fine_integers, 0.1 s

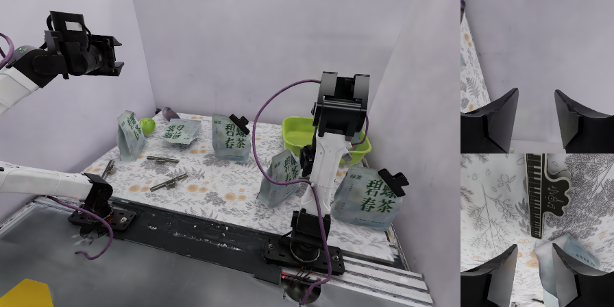R 321 -323 48, -1 -3 -100, -98 -18 2, 41. L 254 284 442, 93 34 -9, 12 -7 99, 47. Camera -365 -186 576, 80 17 -57, 20 -98 -1
32057,-32301,4751,23931,-19926,109,4106,25373,28359,44206,11792,15021,14831,4749

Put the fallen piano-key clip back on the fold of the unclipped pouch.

31945,-32418,4033,23916,-19928,172,4030,25371,28370,44214,11789,15025,14834,4800
